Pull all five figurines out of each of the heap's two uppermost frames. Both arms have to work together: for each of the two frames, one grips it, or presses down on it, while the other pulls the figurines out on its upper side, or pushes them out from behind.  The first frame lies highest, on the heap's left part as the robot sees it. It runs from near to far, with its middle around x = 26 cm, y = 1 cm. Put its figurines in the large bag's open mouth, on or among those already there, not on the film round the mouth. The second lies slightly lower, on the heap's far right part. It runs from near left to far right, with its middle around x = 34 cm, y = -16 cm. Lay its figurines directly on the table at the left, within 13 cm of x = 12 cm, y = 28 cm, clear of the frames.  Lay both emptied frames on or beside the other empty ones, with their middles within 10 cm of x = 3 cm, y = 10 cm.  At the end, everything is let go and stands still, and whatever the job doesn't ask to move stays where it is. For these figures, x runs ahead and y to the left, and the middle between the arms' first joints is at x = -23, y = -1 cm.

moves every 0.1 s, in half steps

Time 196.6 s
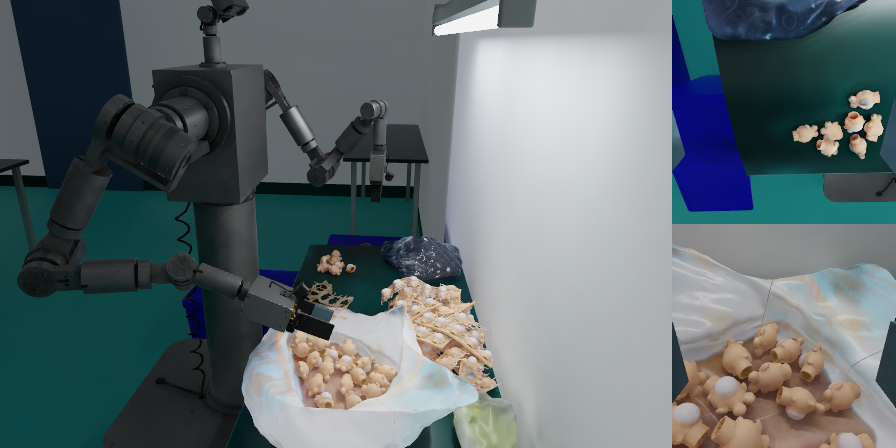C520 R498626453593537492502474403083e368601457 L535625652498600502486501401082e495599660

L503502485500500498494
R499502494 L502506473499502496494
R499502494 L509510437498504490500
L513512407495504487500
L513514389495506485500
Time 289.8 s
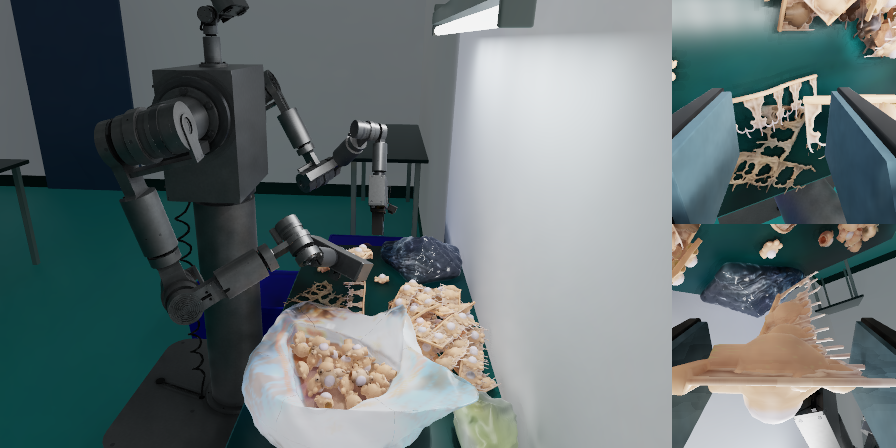C520 R511631541532540586415472545056e429619462 L530631582496590457483457411036e494600648

L470470410452506504500
L477502423468504503500
L485518450484502503500e484512501
L493524475e498504509
L498516492
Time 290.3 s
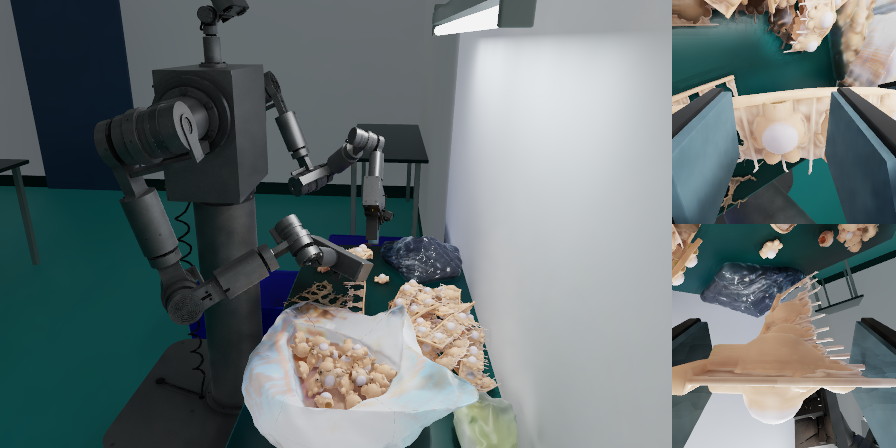C520 R511631541532540586415472545056e429619462 L525631567493579439482439423036e488605646

L500504498
hold
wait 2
L498514490504500499500
L496530480508498498500
L493530479
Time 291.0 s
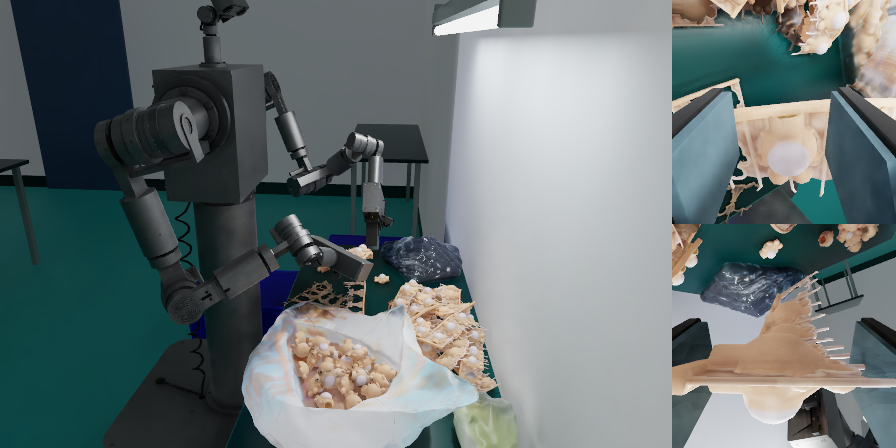C520 R511631541532540586415472545056e429619462 L525635565494581442482442420036e488605645

L496526482e503500505
L498516490e506498511
L500506500
hold
hold
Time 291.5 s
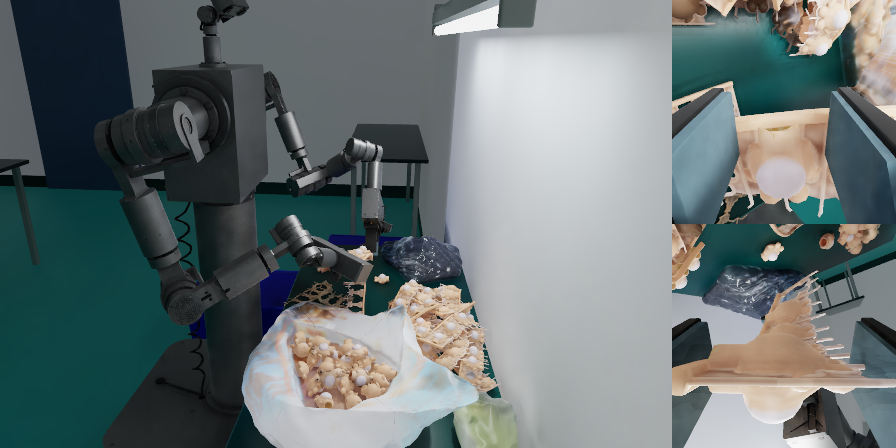C520 R511632540532541585416472546056e429619462 L525638562494581442482442421036e488605645

L500500500500500500465
L500500500500500500465
L500500500500500500480
L500500500500500500486
L500500500500500500486
L500500500500500500486
L500486510
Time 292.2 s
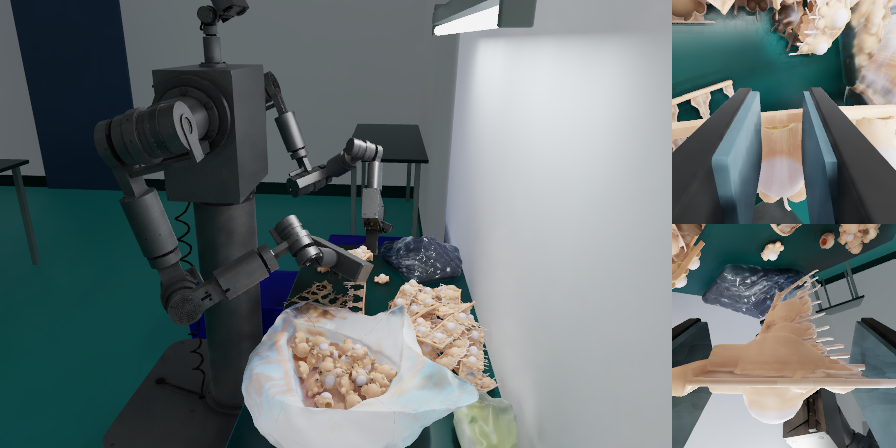C520 R511631541532540586415472545056e429619462 L524637563493581442483442421015e488605646

L502472520
L508468547508500498490
L511470569514498497490
L516506591526496496490
L519542606538494498490
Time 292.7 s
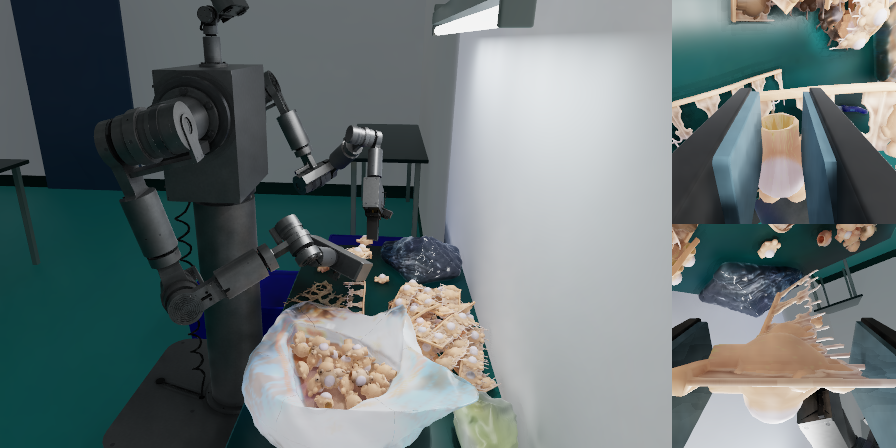C520 R511631541532540586415472545056e428619462 L527635580496589455483455412015e492602652

R497504515499500494490 L518556613544494497490
R497508531496502489490 L519558615544494497490
R493510536496502491490 L519562615544494497490
R493508532496500493490e492500510 L518564613544494497490
R496504517e499500494 L511584588533496499490
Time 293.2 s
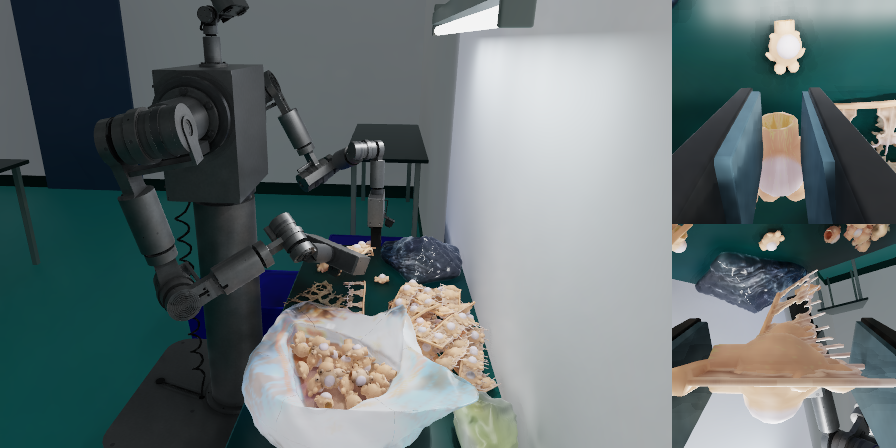C520 R510632548536539584414480546056e426620466 L532652609501600493488493401014e494601660

R499502504 L507602562518496500490
L500600537508498500490
L498590519
L497562507
L497536503
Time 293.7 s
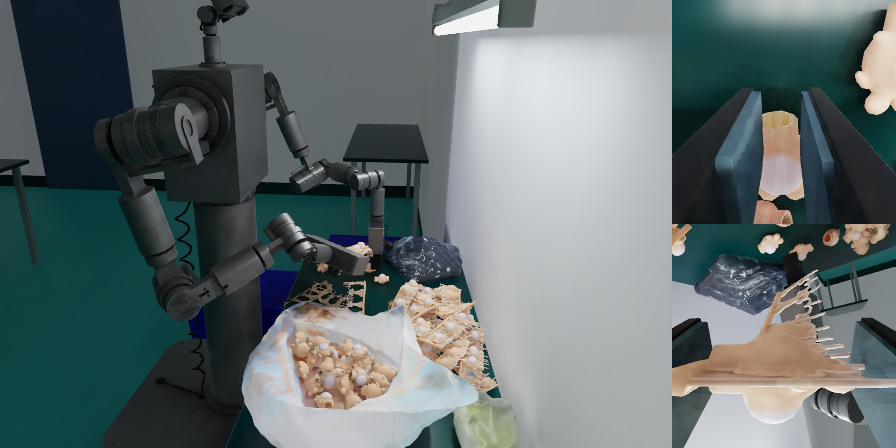C520 R510632548536540584414480546056e426620465 L533673617501600499489499401014e489605663

L500516500e492508490
Re504500489 L500504500e494506493
Re504500489
hold
hold
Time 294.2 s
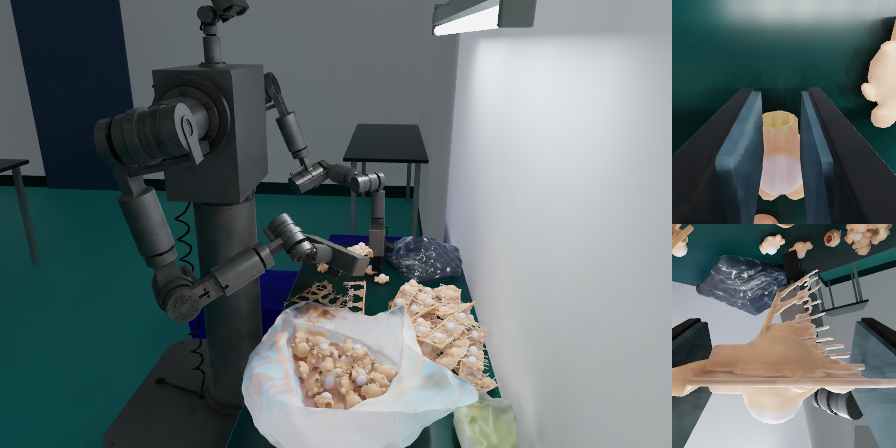C520 R510633548537540584414480547056e427620464 L534675617501600499489499401014e488606662

hold
L500500500500500500522
L500500500500500500522
L500500500500500500514
hold
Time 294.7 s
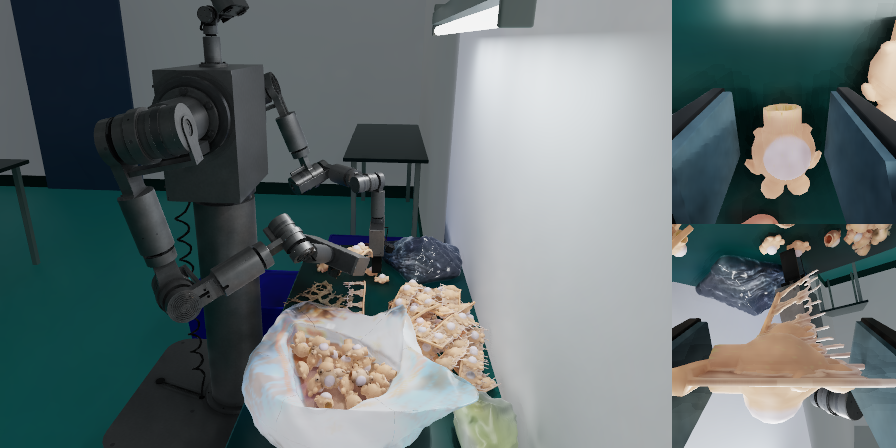C520 R510633548536540584414481547056e427620464 L534675617501600499489499401035e488605662

hold
hold
L500486500
L500470500
L500436498
L501406494
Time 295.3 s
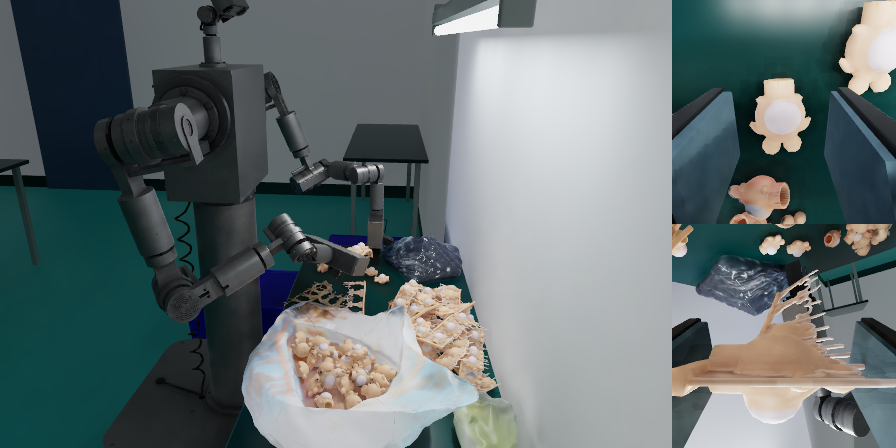C520 R510633548536540584414480547056e427620464 L532665616500600500488500401035e490604661

L502390483
L499384478498500498500
L491394449488506501500
L486408425480508502500
L478428407474510504500
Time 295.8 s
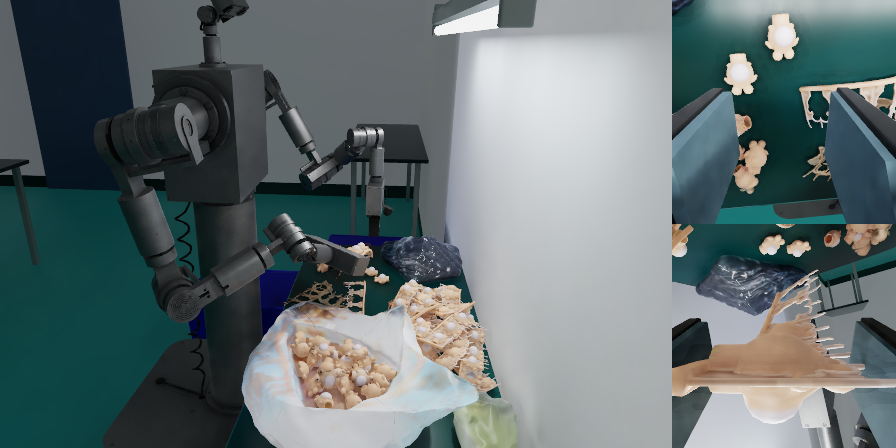C520 R510633548536540584414480547056e427620464 L529639604498600490485490402035e497598654

L473442395470512504500e499496441
L470448392470512504500e498496441
L470448390470514504500
L472454398473512506500
L473458404475510505500
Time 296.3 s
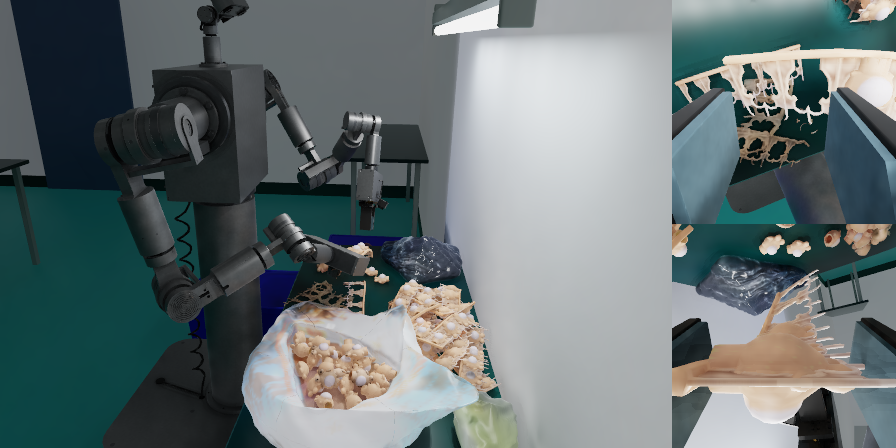C520 R510633548536540584414480547056e427620464 L521625577491593465475464410035e497597641

L480490425482508502500
L483522442490506502500e500502500
L488530466e505500515
L496524489
L499512496
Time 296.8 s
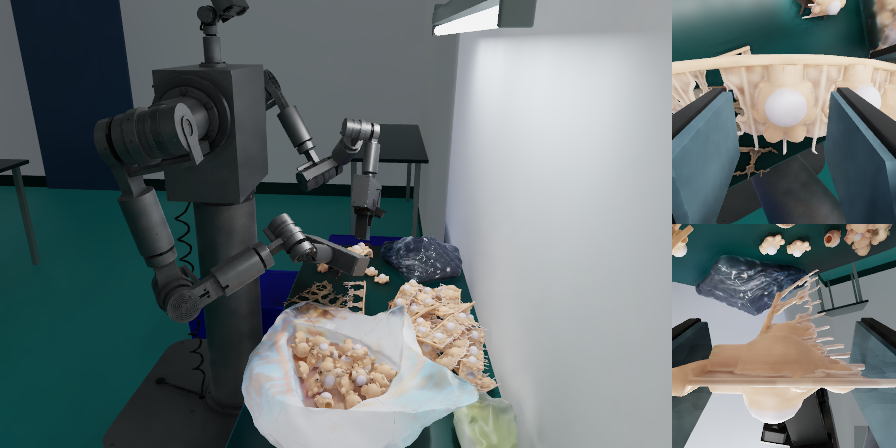C520 R510633548536540584414480547056e427620464 L518628565489590459472457414035e496596639

L500504498
hold
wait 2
L496514493502498498500
L493528485
L491532486
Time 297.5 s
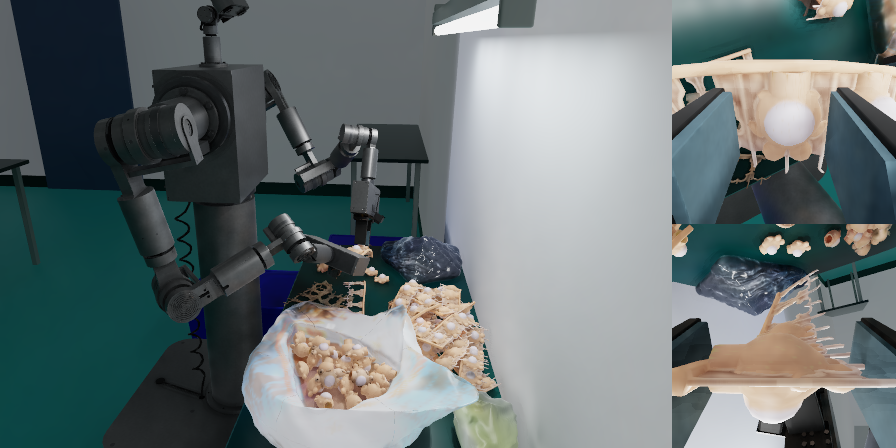C520 R510633548536540584414480547056e427620464 L518632564490591459473458413035e495598638

L496528489e501502506
L497514495e506496509
L500504502
hold
hold
hold
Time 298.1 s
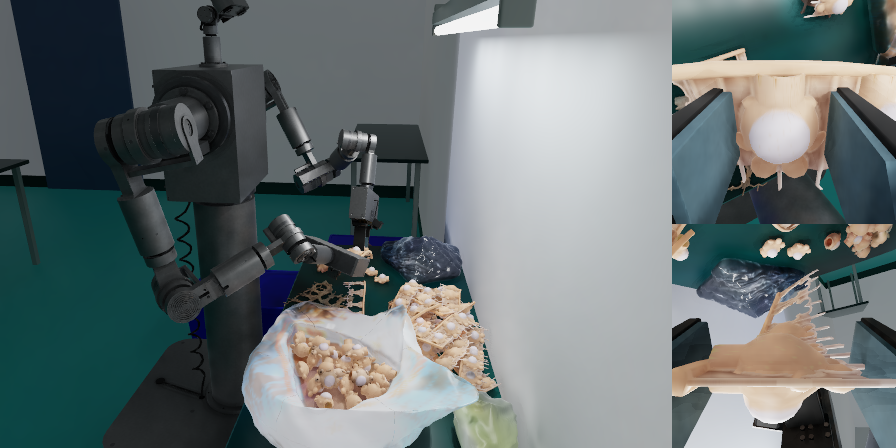C520 R510633548536541584414480547056e427620464 L517635562490591459473458414035e495598639

L500500500502500500465
L500500500502500500465
L500500500500500498480
L500500500500500500483
L500500500500500500483
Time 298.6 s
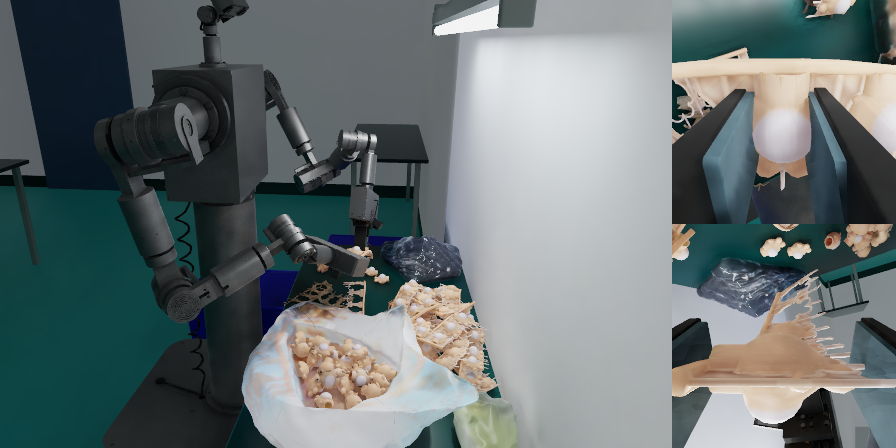C520 R510633548536541584414480547056e427620464 L517635562490591460473458413018e495598639

L500500500500500500483
L502484508
L503466516
L510462537503498497490
L515464558508496498490
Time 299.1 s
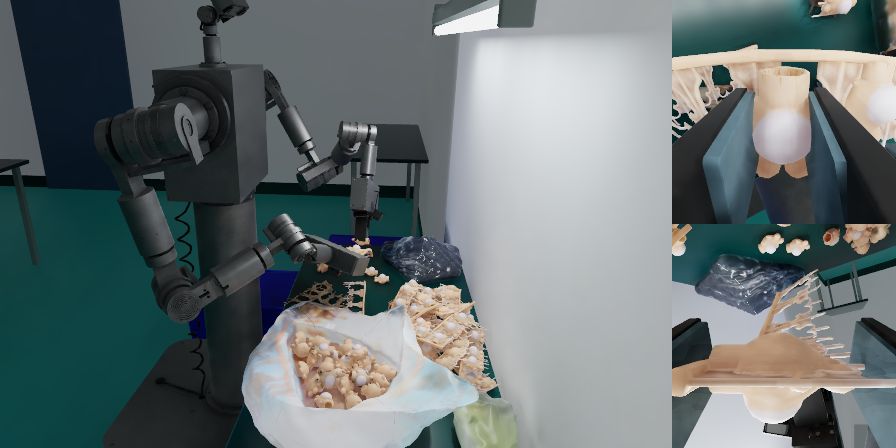C520 R510632548536540584414480547056e427620464 L518630566490592461473460413018e497596640

L518502584514494497490
L520538604520492496490
R502500510496500499490 L517556617524490497490
R504500520491498498490 L518558621524488497490
R508498535485498497490e531496522 L518558621524488497490
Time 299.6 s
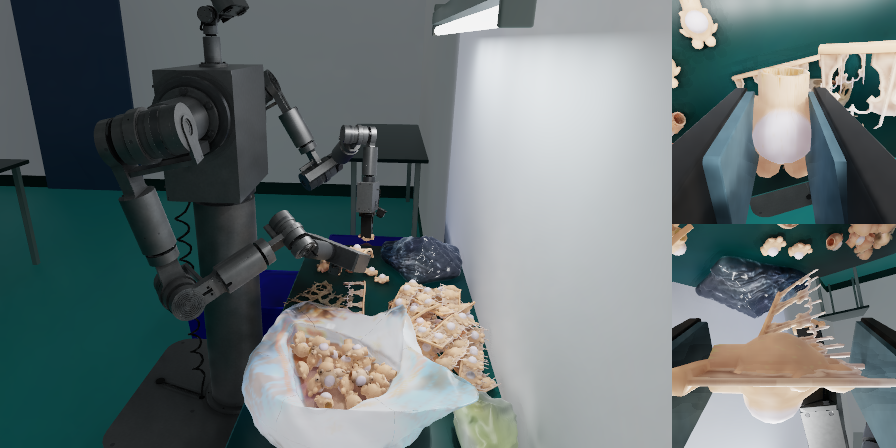C520 R511633551537544582413484547056e429619466 L524639596496598479480479404018e496599657

R512496545479498498490e541492530 L520558621524490497490
R506496536483498498490 L520560621524490497490
R505494523491498498490 L518560621526490496490e471514555
R503498512 L512582596518492496490e462522543
R501498504e515498483 L506602566510494498490
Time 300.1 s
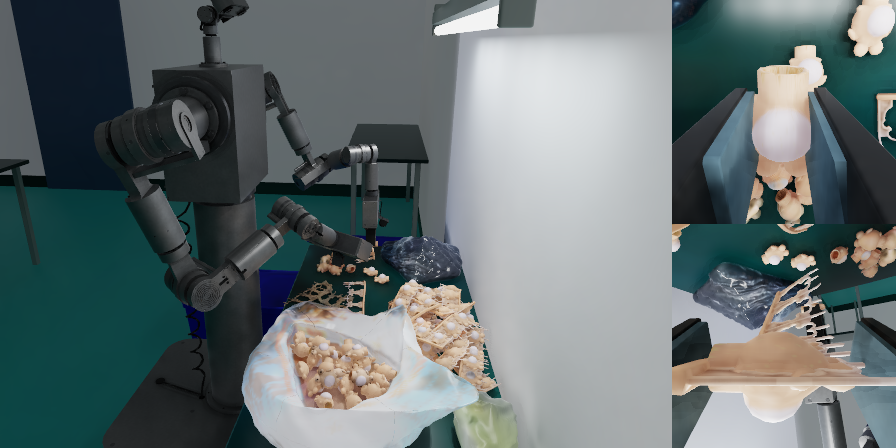C520 R512632557536552578413490547056e435618472 L529655622501600497488497401018e490602671

Re511498475 L501602541506498501490
R501504496 L498594521
L498564509
L497538505
L498518500
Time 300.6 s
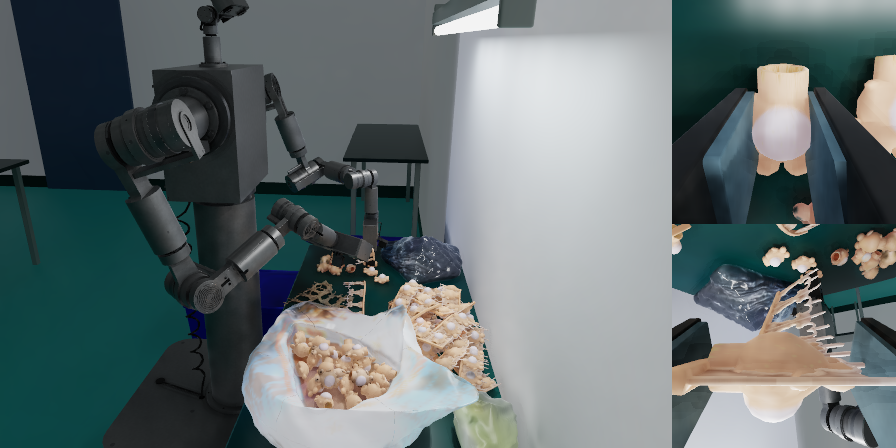C520 R513633557536552577413490548056e436618469 L529675629501600500489500401018e484606674

Re508498488 L498504500
Re506498489
hold
hold
hold
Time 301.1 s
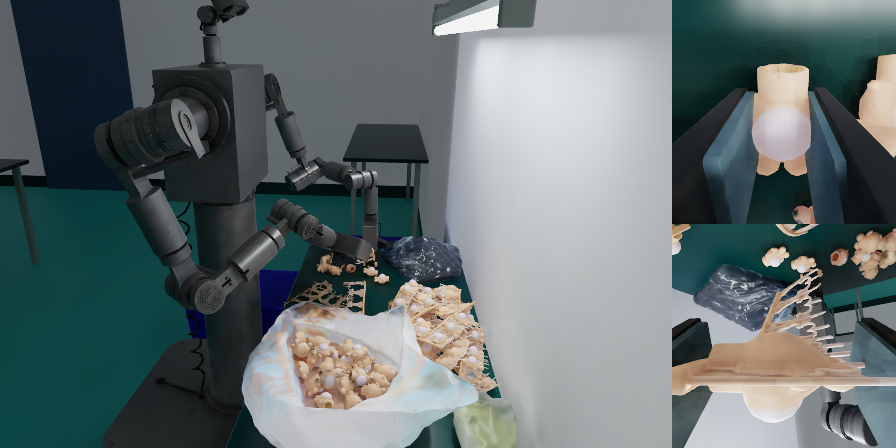C520 R512633557536552577413490548056e437618468 L529676629501600500489500401018e484606674

L500500500500500500518
L500500500500500500518
L500500500500500500512
hold
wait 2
L500484500
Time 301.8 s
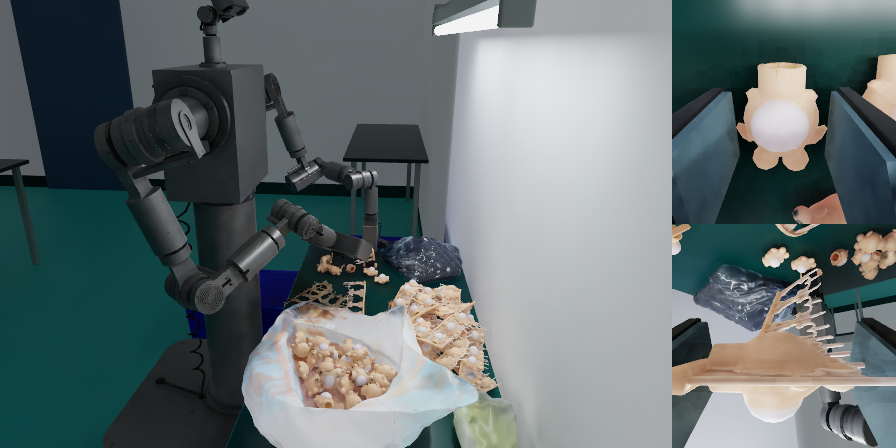C520 R512633557536552577413490548056e437618468 L529675629501600500489500401035e485606674

L500468500
L501434496
L503404493
L502388483
L501382475
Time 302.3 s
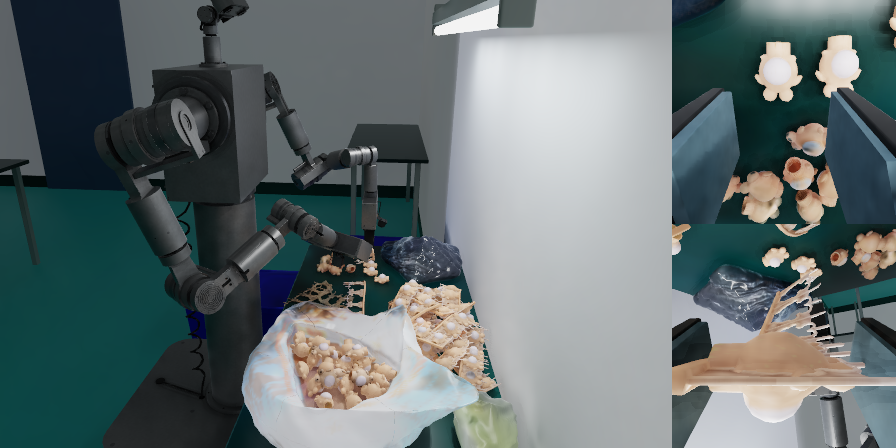C520 R512633557536552577413490548056e437618468 L528654627500600501489501401035e490602672

L498396443494506501500
L494412415490512502500
L488430396488514503500e528486412
L486446386488516503500e521486406
L481452381487516505500
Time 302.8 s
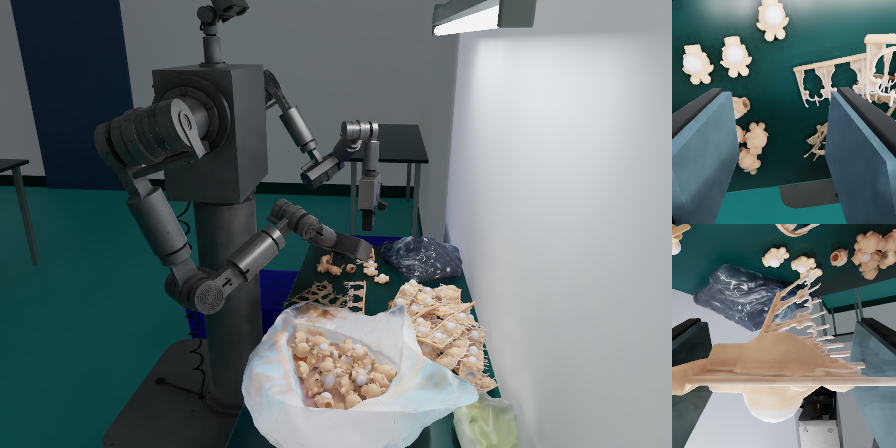C520 R512633557536552577413490548056e437618468 L525634603497600492478491403035e498596653

L481450383487516505500
L483450385489516504500
L483452385489516504500
L483458393488516503500
L483462403490514502500
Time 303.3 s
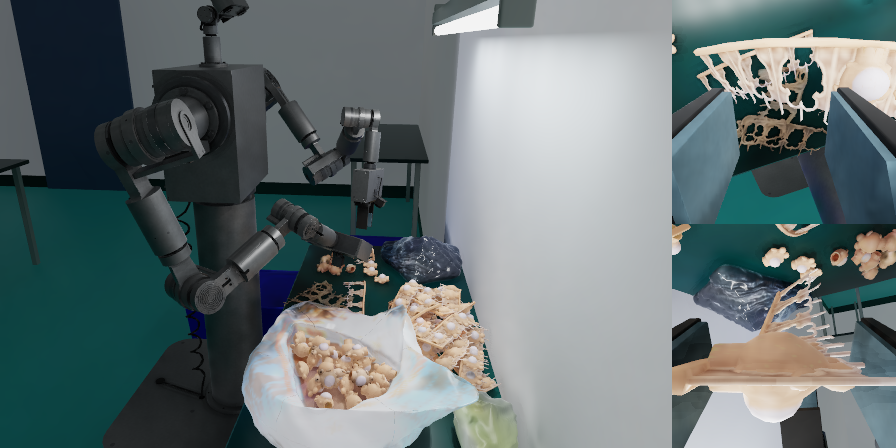C520 R512633557536552577413490548056e437618468 L520624576491598483466481408035e502588634

L486494427493510504500e510470469
L488522445494506501500e506488489
L495530477
L496526491
L497516497
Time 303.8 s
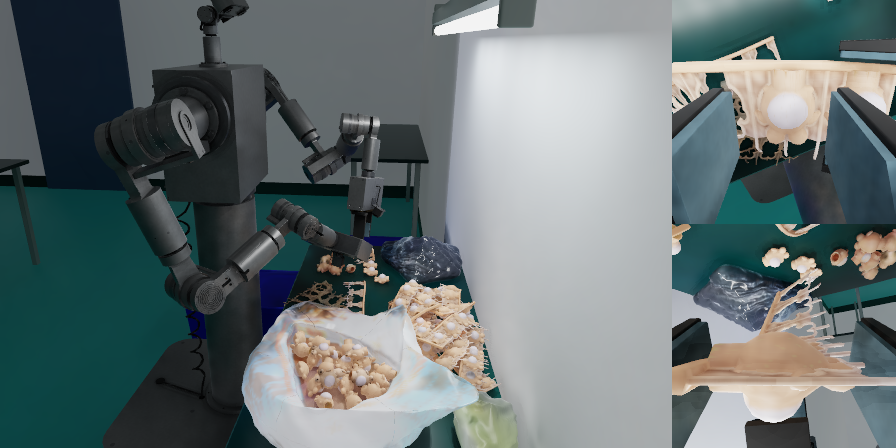C520 R512633557536552577413490548056e437618468 L518626564489597480462477411035e502585629

L498504500
hold
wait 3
L495516497502500500500
L490534492504502499500
L490536494
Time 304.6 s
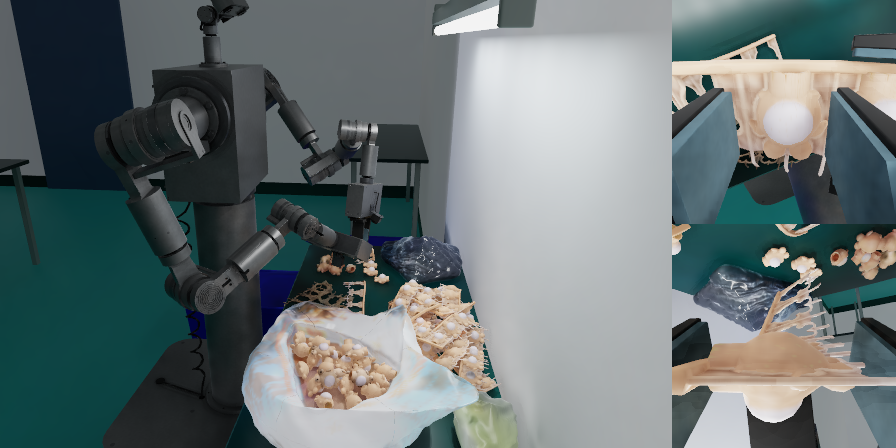C520 R512633557536552577413490548056e437618468 L516631563490598481461479410035e501587629

L493530495
L497518497
L500506500
hold
hold
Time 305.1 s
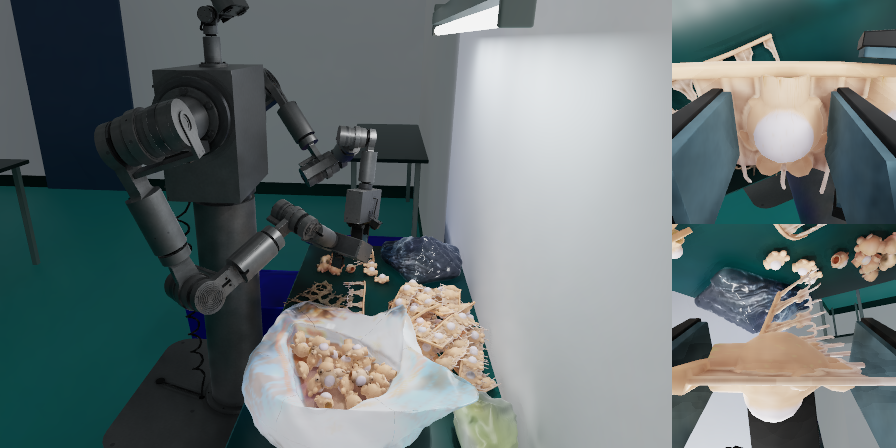C520 R512633556536553577413489548056e437618467 L516634562489598481461478411035e500588628

L500500500500500500465
L500500500500500500465
L500500500500500500478
L500500500500500500478
L498500500500500500478
L501482504
L504464507
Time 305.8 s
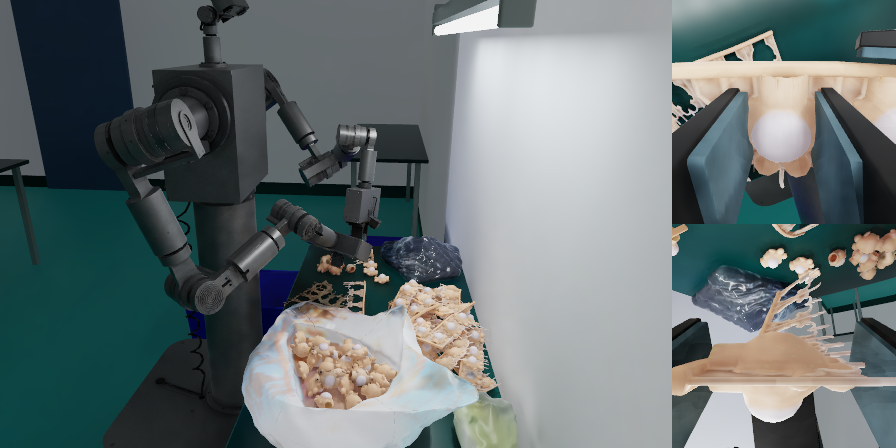C520 R512633557536552578413489547056e437618467 L516632563489598481461479410024e500588629

L509458525502498500490
L514458544504494499490
L518494576505490497490
Re509498486 L520528602507488496490
R504500511496502501490e520494496 L518548619510486498490
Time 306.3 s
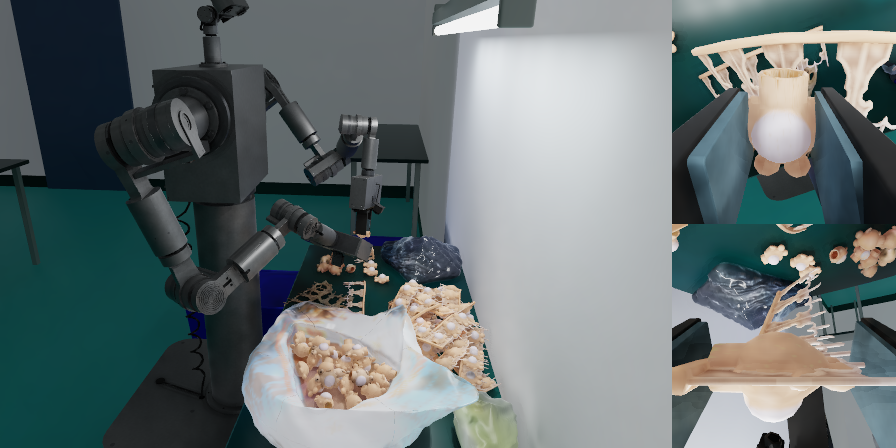C520 R513632557536552577413490548056e439617467 L520630581492599485466484407024e502590640

R506502519492500502490 L520550622509484496490
R510498537493500504490 L519552625509484496490
R516498546489500504490 L519552625509484496490e465538585
R512496536493500504490 L518552623510484498490e462534580
R509494523496500501490 L516552623510484498490
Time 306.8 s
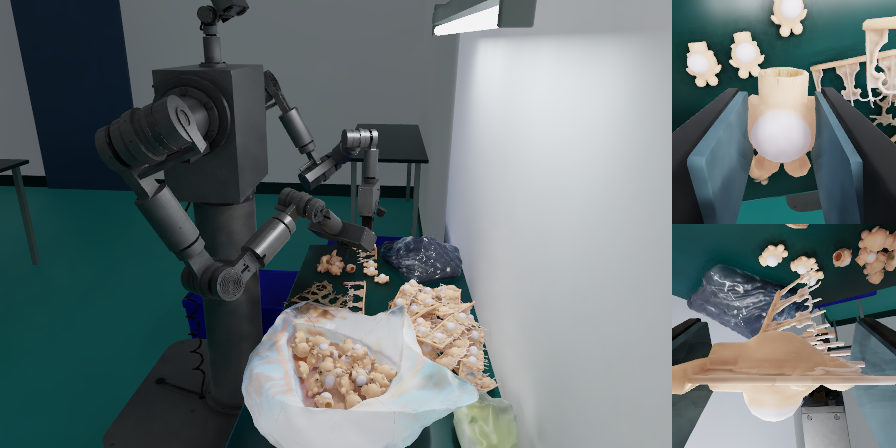C520 R515632565535559573413491548056e445615474 L525642610497600493478492403024e496599662

R504498511e530490485 L519552625509484496490
R501498506e527492474 L518554623509486496490
R501502496 L512576596508490498490
L507598570506492499490
L501598541504494501490
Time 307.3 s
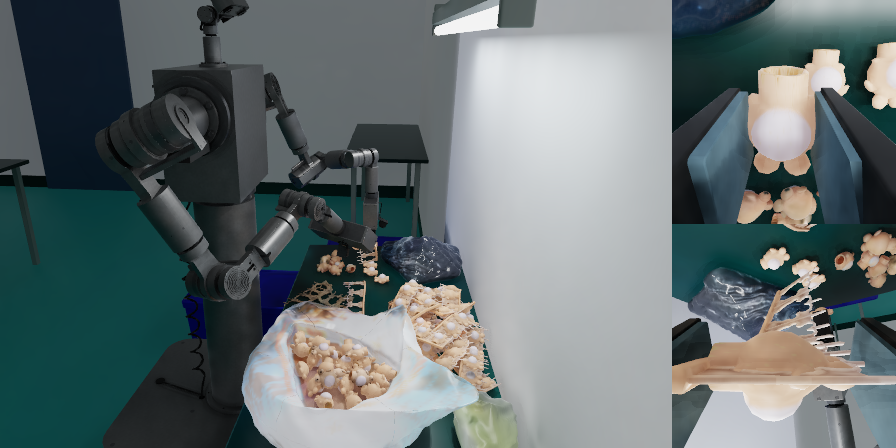C520 R516633566535560572413491549056e449613472 L530663638501600499489499401023e485603681

Re515494484 L499592523
Re519492482 L497564507
L495538503e483514489
L500516500e490510490
L498506498
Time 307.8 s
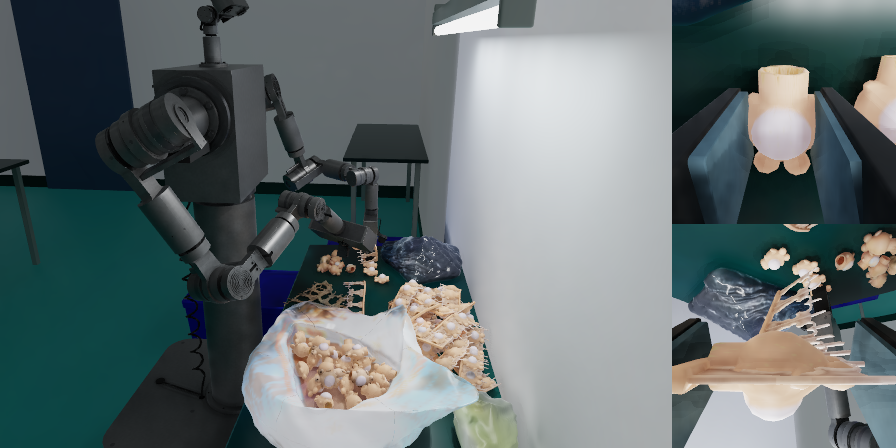C520 R516633566535560572413492549056e451613470 L530675640500600500490500401023e481606680

hold
hold
hold
hold
hold
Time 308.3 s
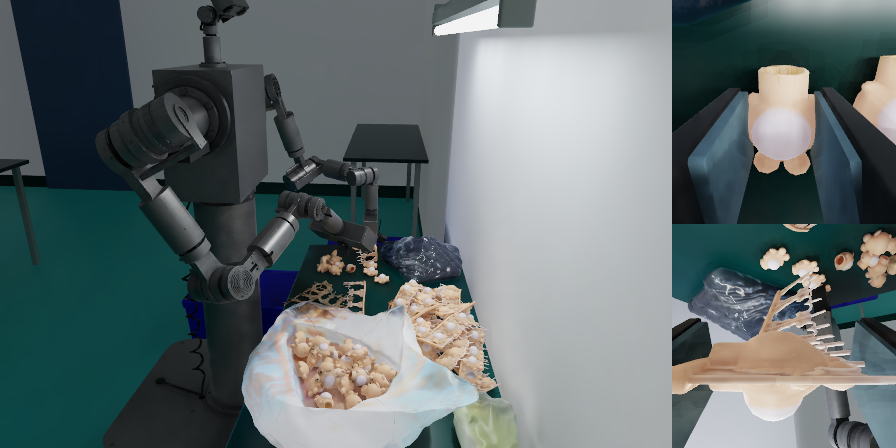C520 R516633566535560572413491549056e451612470 L530676640500600500490500401023e481606680

L500498500500500500514
L500500500500500500513
L500500500500500500509
hold
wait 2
L500484500
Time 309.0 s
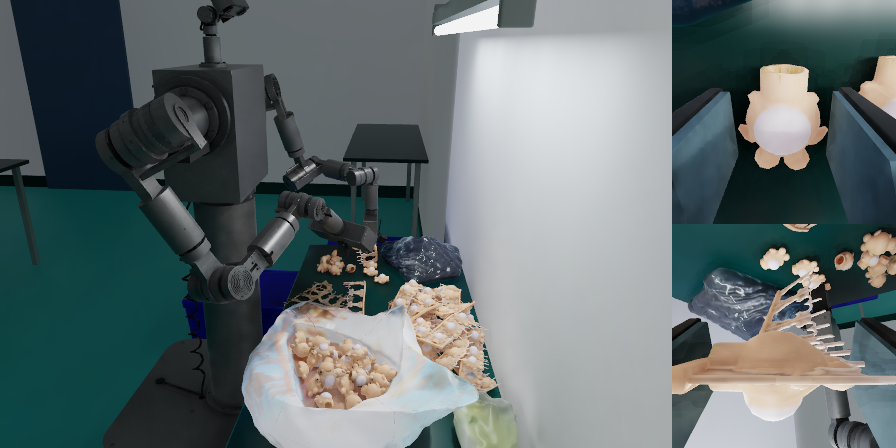C520 R516633566535560572413491549056e451612470 L530675640500600500490500401037e481606680

L500470500
L501436496
L501406494
L503388485
L501382477498502498500
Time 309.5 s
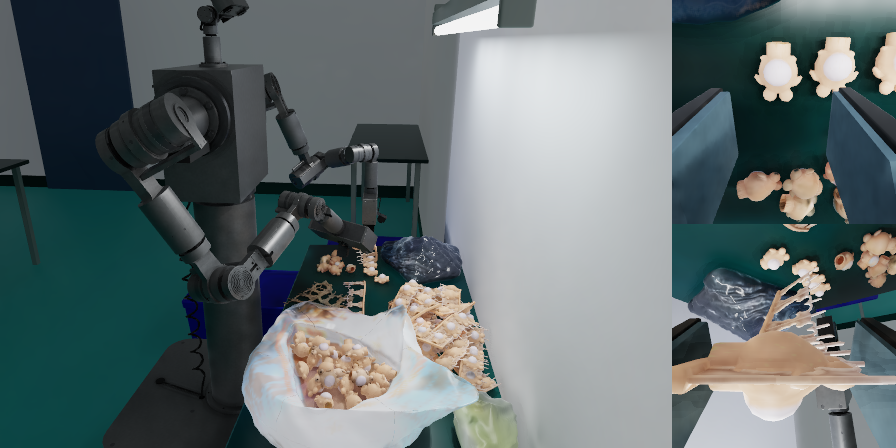C520 R516633566535560572413491549056e451612470 L528654638499600500489500401037e487602678

L499398447494508501500
L493414420493512504500
L488434396493516504500e538490412
L488450386491518504500e530490403
L483458383489518506500
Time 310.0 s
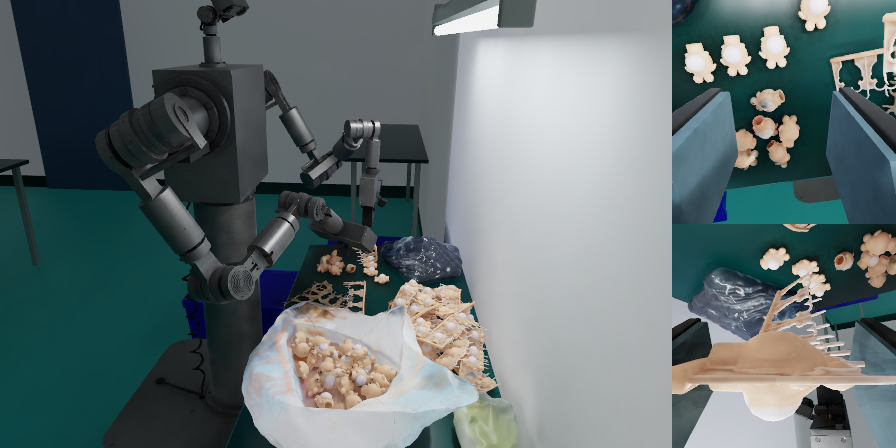C520 R516633566535560572413491549056e451612470 L525635614495600494477493403037e497597660

L483456385491518506500
L483456385491516506500
L483456385489516506500
L483458383489518506500
L481458383491518506500
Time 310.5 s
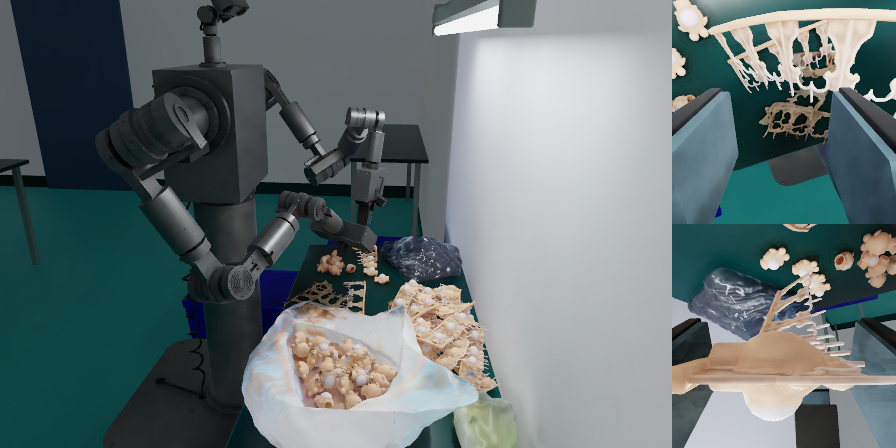C520 R516633566535560572413491549056e451612470 L520624584487598487463483408037e502589638

L483462395493516504500
L485466403493516504500e520444449
L485498430495510503500e515462474
L488526454496506501500
L489532476
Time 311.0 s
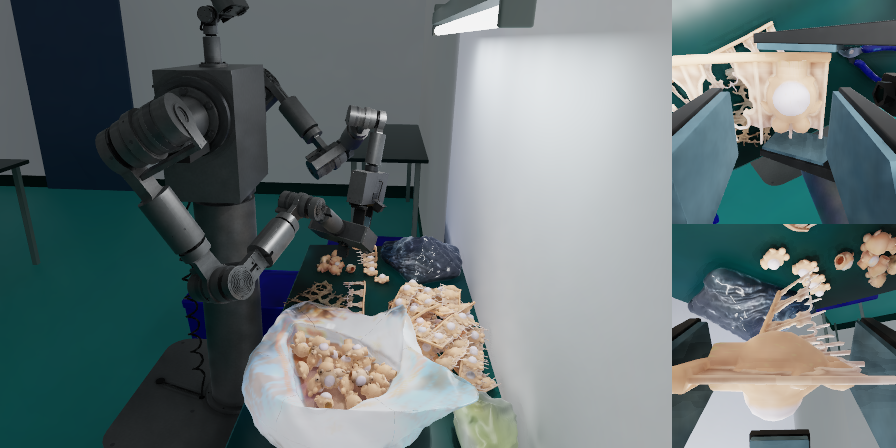C520 R516633566535560572413491549056e451612470 L517623565483597483455477414037e505581627

L492526491
L497514497
L498504498e507494505
Le507492505
L503500503
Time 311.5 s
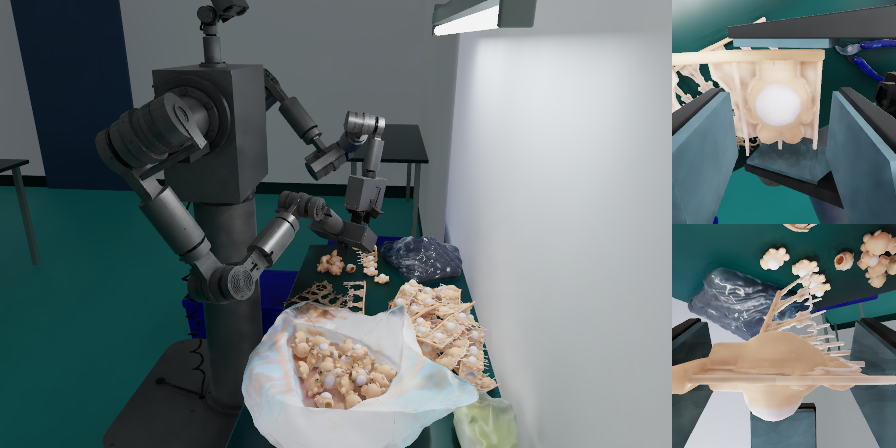C520 R516633566535560572413491549056e451612470 L515626564482597483454476414037e504582628

hold
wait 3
L500516498502500502500
L497530497
L495532497
L495528497
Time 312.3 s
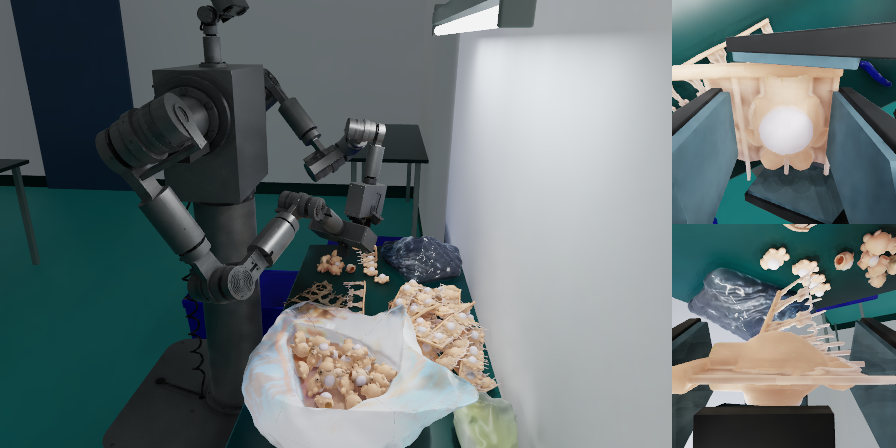C520 R516633566535560572413491549056e451612470 L515630563482597484455477414037e503583628

L497516497
L498504498
hold
hold
L500500502500500500464
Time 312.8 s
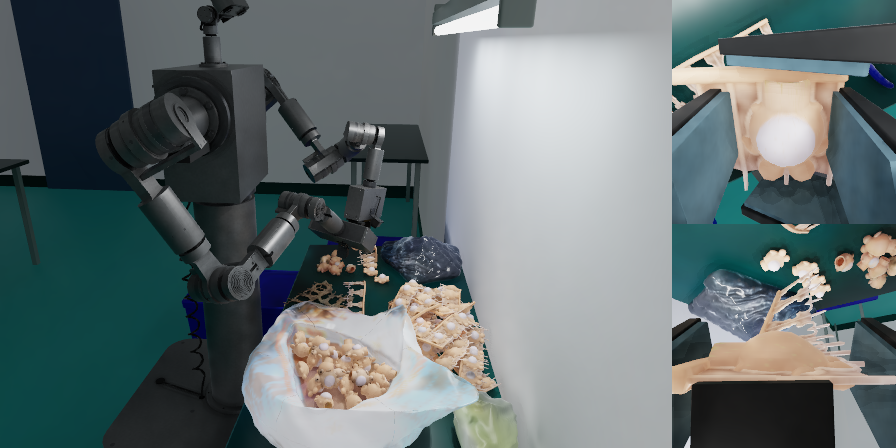C520 R516633566535560572413491549056e451612470 L515632562482597483455477414029e503584627

L500500500500500500464
L500500500500500500479
L500500500500500500482
L500500500500500500482
L500500500500500500482
L503486503
L505470505
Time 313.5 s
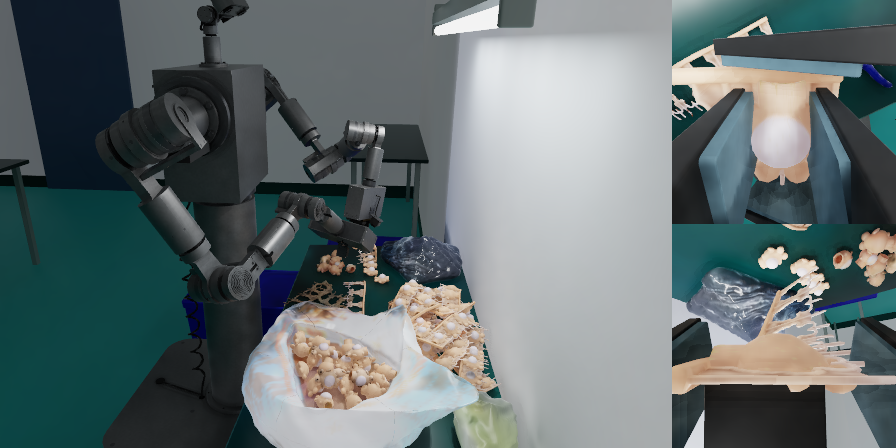C520 R515633566534560573413491549056e451612469 L515630563482597484455477414020e503584628

L509460521502498500490
L512454534
Re514494487 L510486563503492497490
Re515492484 L504520587507486494490
R487508499504502501490 L499542607509484494490
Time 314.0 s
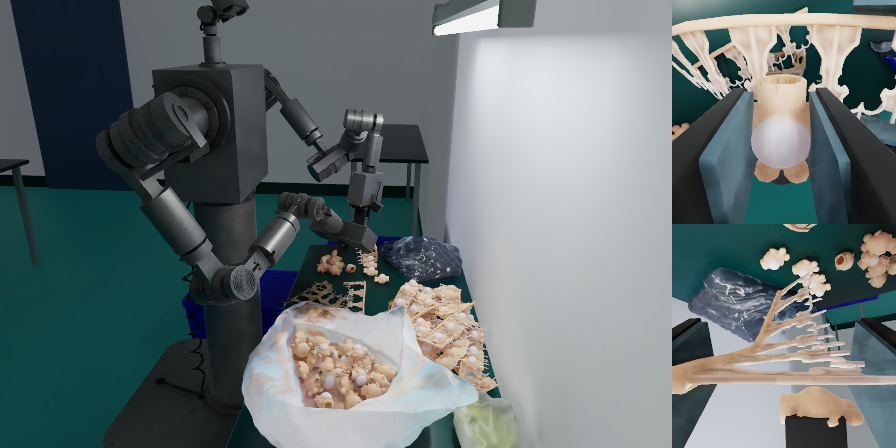C520 R515633566535559573413491549056e450613468 L517627578486598486460481410020e504586638

R471514500513506503490 L496548613507484494490
R438536499528512506490 L497552617509482494490
R410550499539518508490 L496550615509482494490
R389564495543520511490 L496550615509482494490e450550580
R383564497545520511490 L497550617509482494490e443546578
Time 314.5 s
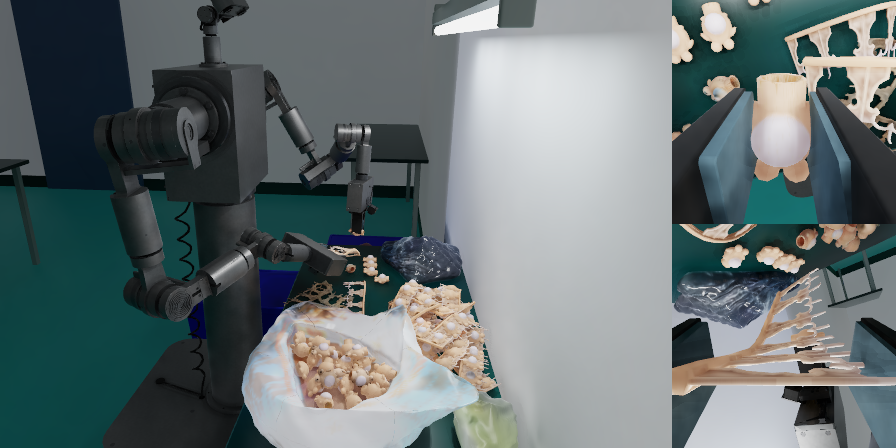C520 R497642566544535582421471555056e421619464 L517640609494599492474491404020e495599662

R397580496535516511490 L492550614507484496490
R414592498526512509490 L495550618509484496490
R447588501515506505490 L496552615509482494490
R468584503 L495556611509484494490
R490556500 L495578583507490496490
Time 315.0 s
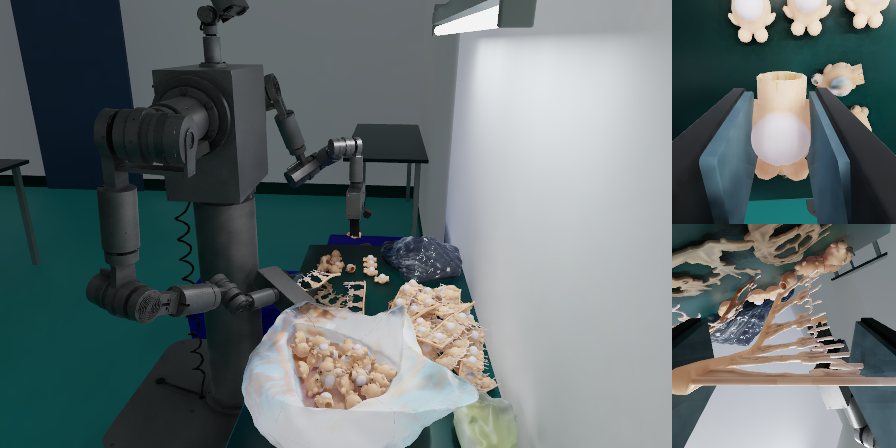C520 R481664566550525583427459555056e408619461 L517654638500600499487499401019e481604684

R496534501 L495600554504492499490
R498514500 L494596530e451522511
L496582517e464520495
L497556505
L497534503
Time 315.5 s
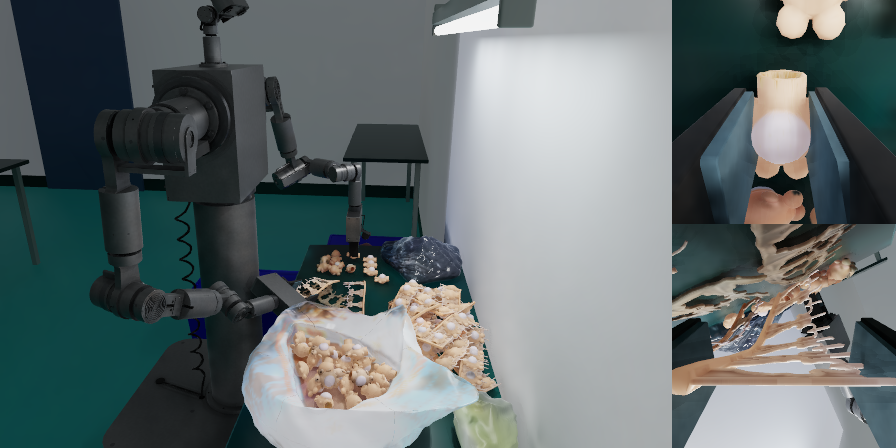C520 R481667566549525583427459555056e410619461 L516674644500600500490500401019e472608688

L498516500
L498504500
hold
hold
hold
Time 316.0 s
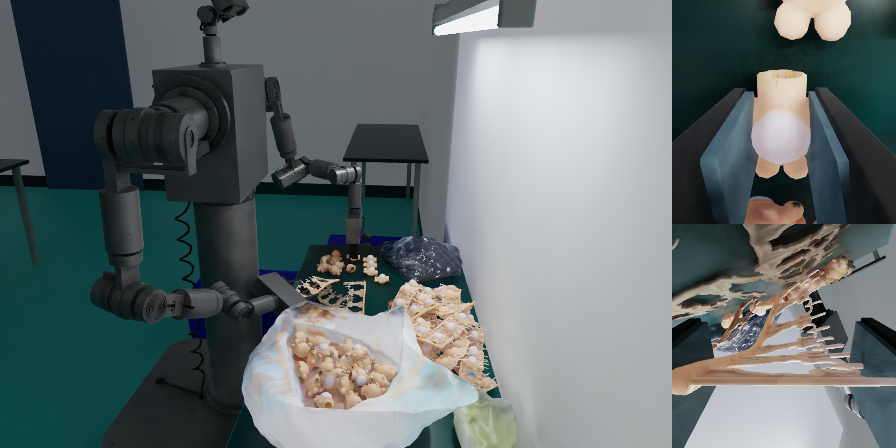C520 R481667566549524584427459555056e411619461 L516675644500600500490500401019e471608688

R500498500500500500519 L500500500500500500518
R500500500500500500519 L500500500500500500518
R500500500500500500514 L502500500500500500512
hold
hold
